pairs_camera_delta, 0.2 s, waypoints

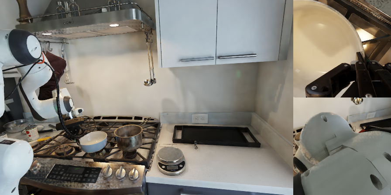R -418 277 1005, 20 94 29, -93 27 -23, 5. Camera 587, -8 -96 -25

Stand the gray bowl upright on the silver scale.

position x=+2 y=+1 z=+4 rotation rx=+0.1 ry=+1.1 rz=-0.2 grip=-5
